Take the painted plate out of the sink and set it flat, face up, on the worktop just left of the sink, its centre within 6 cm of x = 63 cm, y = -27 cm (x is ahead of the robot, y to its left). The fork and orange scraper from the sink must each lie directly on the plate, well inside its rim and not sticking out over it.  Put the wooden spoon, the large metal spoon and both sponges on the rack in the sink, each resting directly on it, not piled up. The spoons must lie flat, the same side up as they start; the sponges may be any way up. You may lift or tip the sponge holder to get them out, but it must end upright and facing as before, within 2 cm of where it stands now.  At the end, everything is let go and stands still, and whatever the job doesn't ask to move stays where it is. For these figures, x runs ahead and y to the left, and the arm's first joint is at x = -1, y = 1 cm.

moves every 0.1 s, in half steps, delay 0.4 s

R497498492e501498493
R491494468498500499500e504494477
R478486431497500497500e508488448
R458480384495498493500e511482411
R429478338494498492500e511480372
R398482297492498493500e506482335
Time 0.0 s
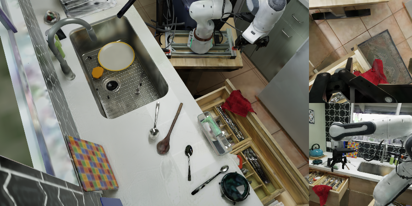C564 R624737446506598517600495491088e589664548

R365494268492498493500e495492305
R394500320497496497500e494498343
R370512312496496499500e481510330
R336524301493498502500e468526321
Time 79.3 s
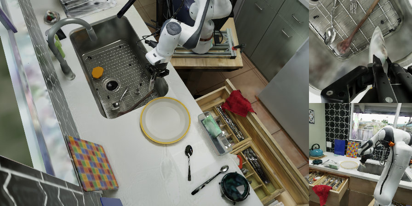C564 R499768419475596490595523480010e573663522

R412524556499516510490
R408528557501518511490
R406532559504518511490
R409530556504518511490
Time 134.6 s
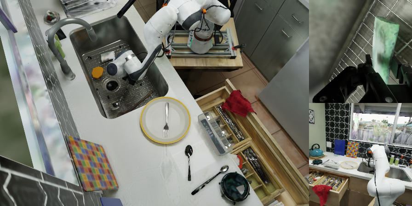C564 R464827472522582553458557429035e537701478

hold
hold
hold
hold
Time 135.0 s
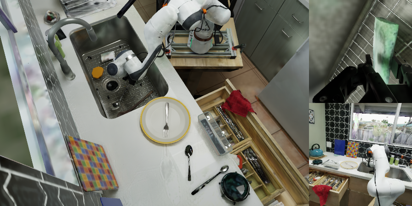C564 R464826472522582553458557430035e537700478

hold
hold
R496502499
R496502499
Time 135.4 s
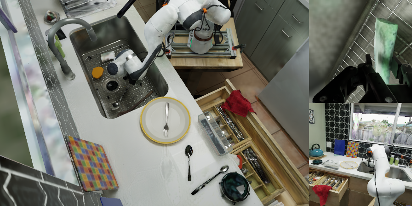C564 R464826472522582553458557429035e538700478

R496502499
R496502499
R496502499
R496502499
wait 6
R497488495
R495474490
R493446481
R491422474
R495420475501508496500
R498428477502512494500
R499460480498528493500
R500488482495542490500
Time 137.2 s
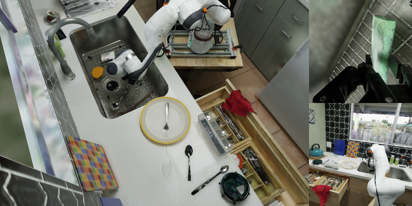C564 R462822470520583553458556429035e538699478

R497512482491552489500
R492528482491558489500
R487540481489560491500
R486546477488560492500
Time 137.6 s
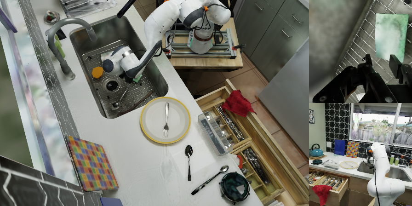C564 R461813467524583550452555432035e537698480

R485546474487560494500
R487544473484560494500
R485542471483558496500
R482540471482558500500
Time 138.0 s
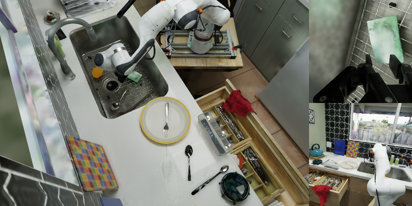C564 R459817466538585537436553445035e532703482

R475540470479556506507
R468542470480556511507
R464540474477554517513
R462538480479552521508
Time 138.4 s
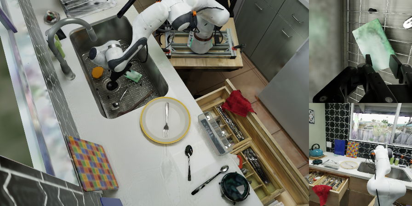C564 R457822465545587520422549461035e527707485

R459528486480550525513
R458516490481550528507
R456500496482548532512
R453490502484548534507
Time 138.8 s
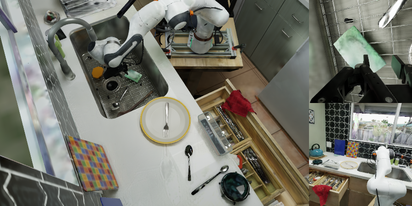C564 R449829462539592501410538478048e525707488

R451480510487548534511
R450476515490548533506
R448470521492550530516
R446466522493552526511
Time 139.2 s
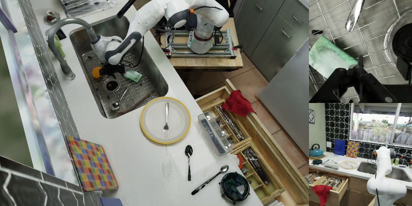C564 R439832462521597488402520497062e525704489

R445462526496554520509
R444460528494554516500
R444462528494554513508
R449466525494550510508
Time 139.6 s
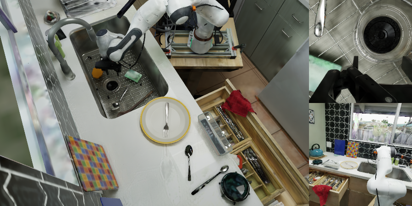C564 R428829465500598482402503519080e527701490

R460472518495540506506
R464478511493534505500
R466482505495530503500
R468488504495528503500
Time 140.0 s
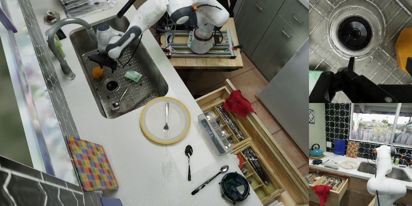C564 R418824471487598483410495543088e528700490

R470492501495524503500
R476500497496518502500
R477506496496514502500
R476512497496512502500
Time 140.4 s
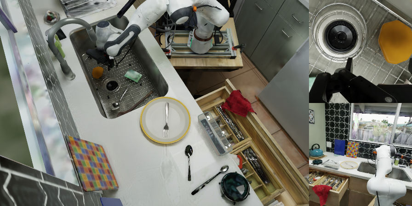C564 R414820474482597485417494556088e528700490

R474516496496512502500
R472516499496514502500
R473516498496512502500
R477514496496510502500
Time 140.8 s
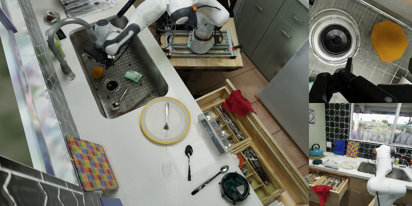C564 R412819475481597485421494561088e528700490

R481512494496506502500
R484510494496506502500
R485508492497504500500
R487508494
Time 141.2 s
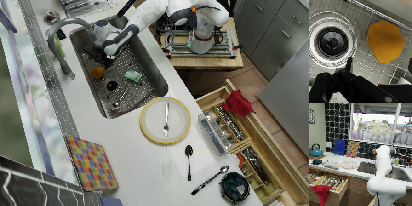C564 R410820476480597486424494564088e527701489

R490508494
R494508495
R498504496
hold
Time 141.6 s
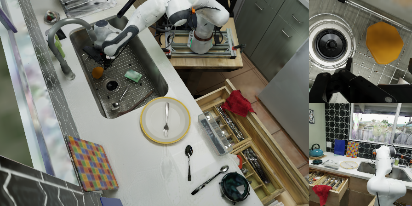C564 R409820475479597485425493565088e527703489

R504498498
R506496500
R506498500
R506498500
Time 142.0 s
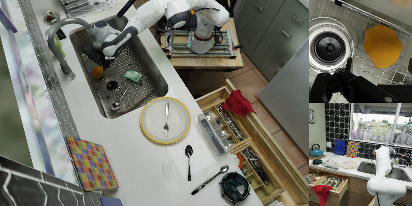C564 R407822475478596485425493566088e526704488

R506498500
R504498498
R504498498
R503498500
